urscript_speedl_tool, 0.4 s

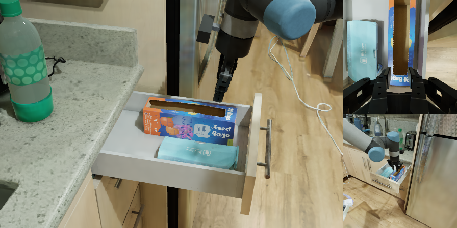R 113 501 760, -16 99 1, 18 2 98, 30. Camera 511, 0 60 80, 100 0 0

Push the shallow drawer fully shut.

speedl(in_tool([-0.272, -0.042, -0.035, 0.12, 1.00, -0.24]), a=5)
rq_move(214)
